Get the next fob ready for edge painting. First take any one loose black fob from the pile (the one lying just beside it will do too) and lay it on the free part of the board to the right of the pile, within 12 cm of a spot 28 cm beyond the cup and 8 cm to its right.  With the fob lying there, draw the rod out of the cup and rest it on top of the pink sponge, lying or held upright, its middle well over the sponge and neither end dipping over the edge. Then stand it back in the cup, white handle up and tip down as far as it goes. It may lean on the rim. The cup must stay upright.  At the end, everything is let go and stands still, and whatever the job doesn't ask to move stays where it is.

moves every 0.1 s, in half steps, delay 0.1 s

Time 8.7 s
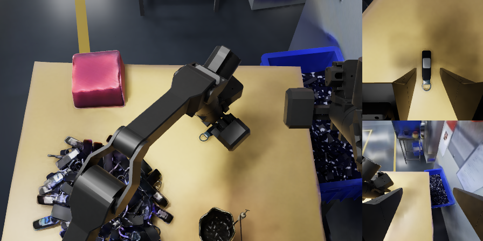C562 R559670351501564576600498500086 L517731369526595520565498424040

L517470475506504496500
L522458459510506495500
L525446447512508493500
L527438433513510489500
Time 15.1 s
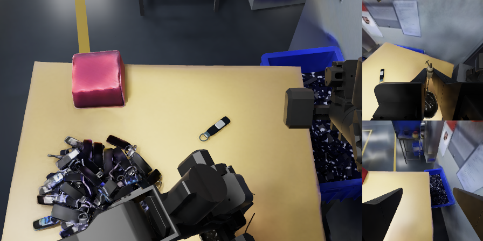C562 R559670351501564576600498500086 L524684307572559536542504409006

L498480500
L498490500
hold
hold
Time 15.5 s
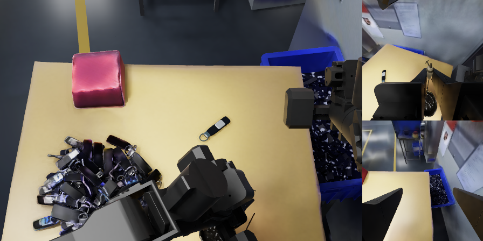C562 R559670351501564576600498500086 L524681307572559536542504409006

hold
L501498510500498500494
L496500538500490498494
L490500577500480498494
L478500615500470496494
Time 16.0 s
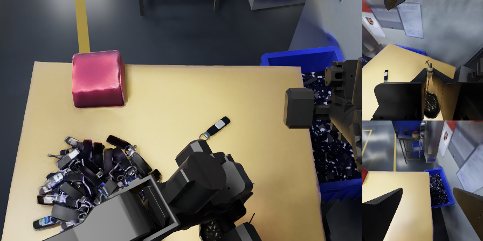C562 R559670351501564576600498500086 L523680312571559540546504411006

L461500646502462496494
L441502671502454494494
L417504686502450494494
L388510694502448494494
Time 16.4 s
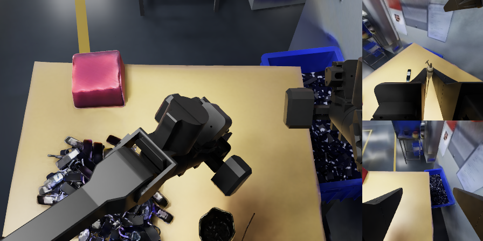C562 R559670351501564576600498500086 L514681342559556558569503427006

L362512691502446494494
L339516681504446494494
L326518661504450494494
L321520635504454496494
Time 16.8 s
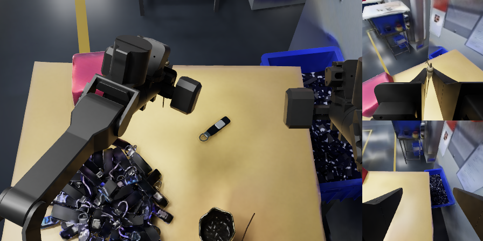C562 R559670351501564576600498500086 L485684380535553577591501458006

L325520607504458496494
L350520578504466498494
L385516554502474498494
L431508530502484498494
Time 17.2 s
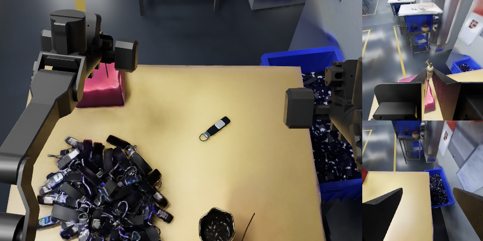C562 R559670351501564576600498500086 L452689400514551585599500484006

L473504511
L496500502
hold
hold
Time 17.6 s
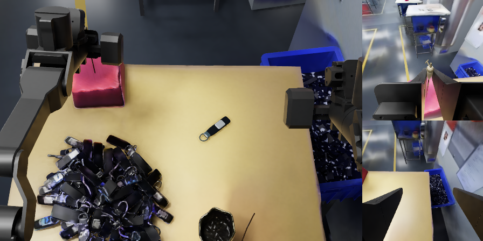C562 R559670351501564576600498500086 L446689402510550586599499489006

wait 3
L500506500
L500510500
L500512500
L500510500
L500510500
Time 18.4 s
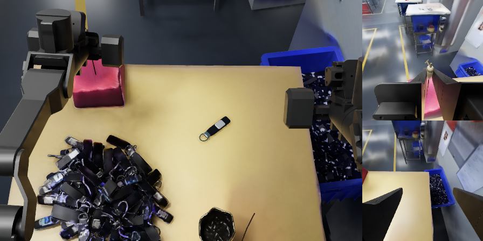C562 R559670351501564576600498500086 L446691402510550586599499489006

L500510500
L500508500
L500510500
L500510500
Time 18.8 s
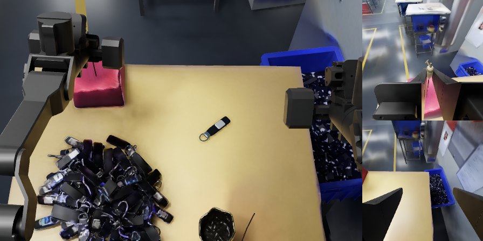C562 R559670351501564576600498500086 L446693402510550586599499489006

L500510500
L500510500
L500510500
L500512498
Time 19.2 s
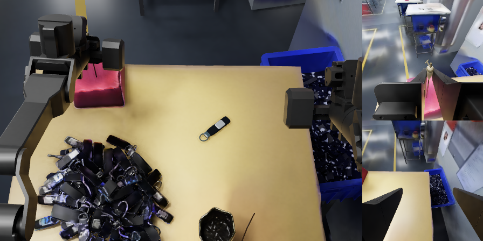C562 R559670351501564576600498500086 L446694402510549586599499489006

L500510500
L500508500
L500508498
L502508498
L500506498
L500504500
L500504500
L502504498
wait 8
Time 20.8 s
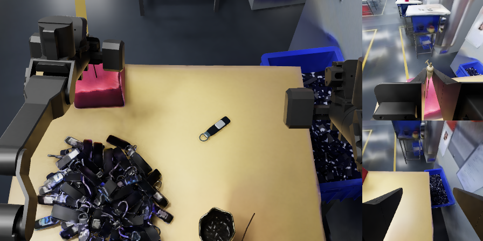C562 R559670351501564576600498500086 L446694402510549587599499489006

L500488500
L498476500
L500468502
L500464502
L500468502
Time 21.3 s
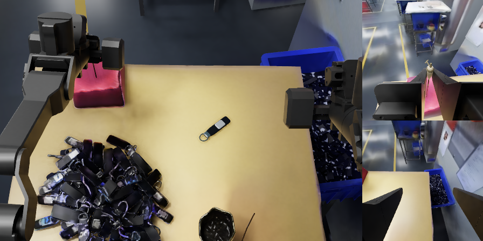C562 R559670351501564576600498500086 L446693402510551585599499489006

L500478500
L500486502
L500484502
L500484502
L500486502
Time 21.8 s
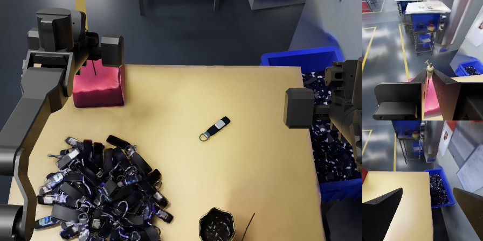C562 R559670351501564576600498500086 L446691402510551585599499489006

L500490500
hold
L500496500
hold
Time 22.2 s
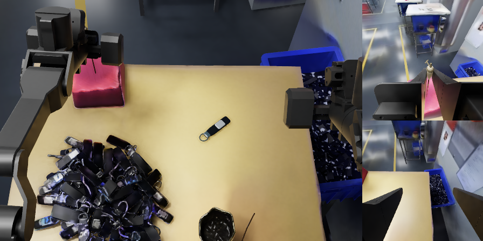C562 R559670351501564576600498500086 L446690402510550586599499489006

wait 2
L514500495498504502494
L547496482498510502494
L596488461498520502494
L637482435496530502494
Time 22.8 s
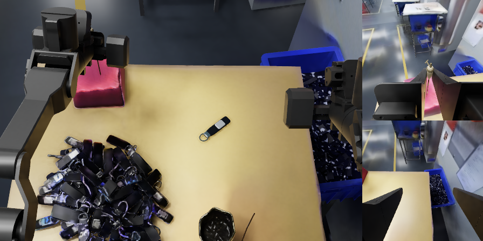C562 R559670351501564576600498500086 L452689400514551585599499484006

L663482405494540504494
L676482377494544506494
L679482351496550506494
L669482327496552506494
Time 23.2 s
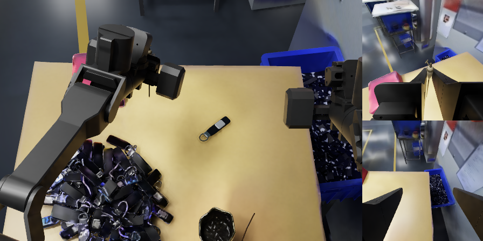C562 R559670351501564576600498500086 L485685380535554576591501458006

L647486312496554506494
L622490305496554508494
L594494307496550508494
L569498318498548508494
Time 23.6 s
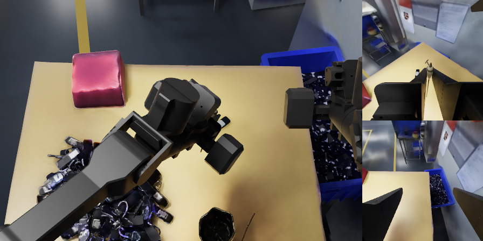C562 R559670351501564576600498500086 L514681342558558557568503427006

L544500338498542506494
L525502367500534506494
L515502401500526504494
L505502444500516502494
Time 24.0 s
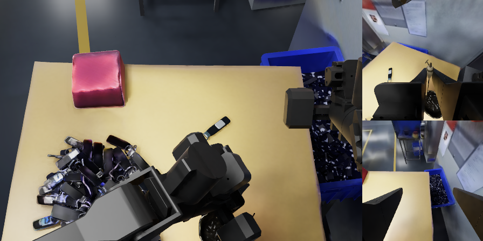C562 R559670351501564576600498500086 L523681312569561539546505411006

L501500478500506502494
L500500494
hold
hold
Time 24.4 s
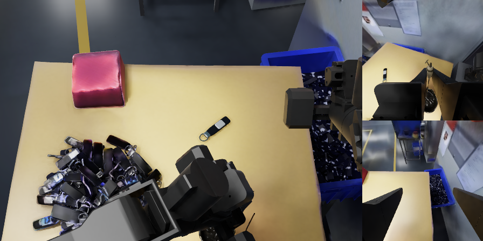C562 R559670351501564576600498500086 L523681307570561536542506409006

hold
L502512500
L502524500
L502532502
L502532500
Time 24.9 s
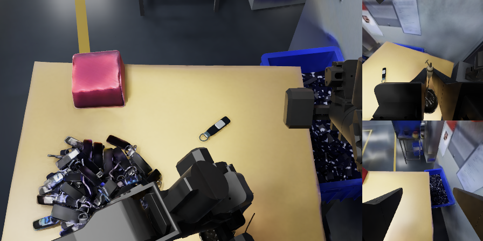C562 R559670351501564576600498500086 L523684307570561536541506409006

L502530500
L500528500
L502528500
L502530500
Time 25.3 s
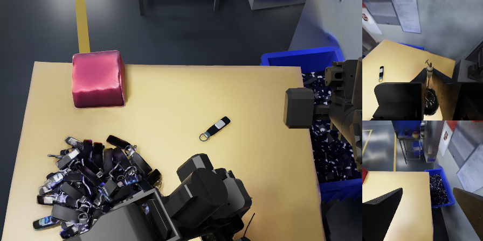C562 R559670351501564576600498500086 L523689307570561536541506409006

L502530502
L502530500
L502526500
L502524500
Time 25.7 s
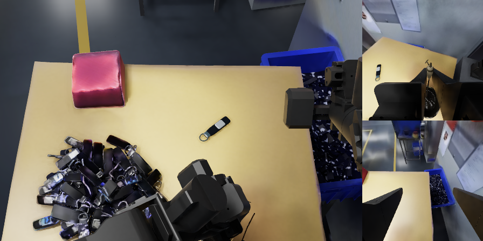C562 R559670351501564576600498500086 L524695307570561536541506409006

L502520500
L500520500
L500516500
L500516500
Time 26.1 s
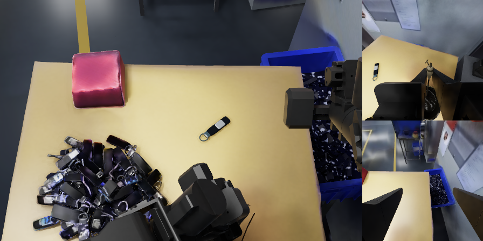C562 R559670351501564576600498500086 L524699307570561536541506409006

L502514500
L502514502
L500514500
L500512500
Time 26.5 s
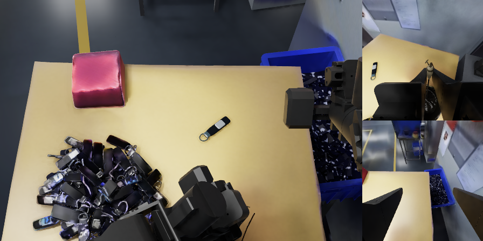C562 R559670351501564576600498500086 L524701307570561536541506409006

L500510500
L500510500
L500510500
L500510500
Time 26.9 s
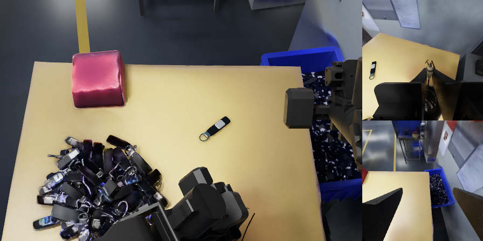C562 R559670351501564576600498500086 L524703307570561536541506409006

L500510500
L500512500
L502512500
L502510500
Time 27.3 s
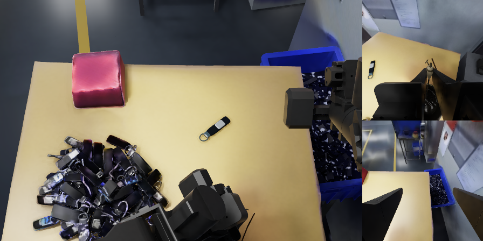C562 R559670351501564576600498500086 L524705307570561536541506409006

L500510498
L500506500
L500504500
hold
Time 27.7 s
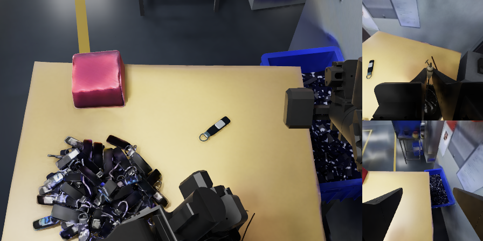C562 R559670351501564576600498500086 L524706307570561536541506409006

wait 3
L500502500500500500532
L500502500500500500532
L500500498500500500526
hold
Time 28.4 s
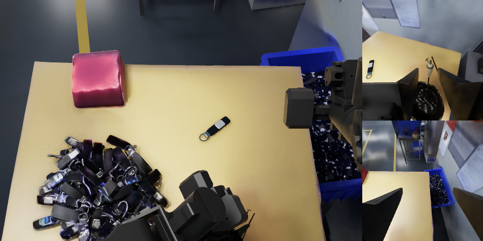C562 R559670351501564576600498500086 L524706307570561536541506409036

hold
hold
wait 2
L496488498
L490478495
